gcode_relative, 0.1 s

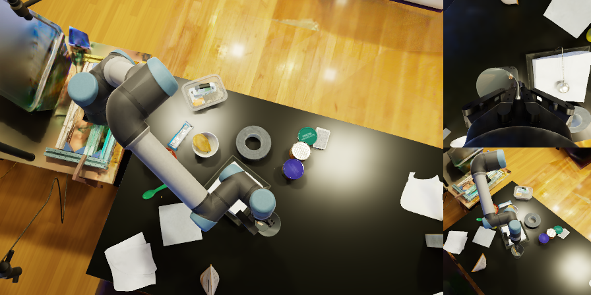R 745 -297 173, 9 -6 -99, -81 57 -11, 5. Camera 616 -389 1405, -5 25 -97, 97 22 0

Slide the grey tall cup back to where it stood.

G91 G1 X0.4 Y-0.7 Z0.1 A0.0 B0.0 C0.0 S0.1
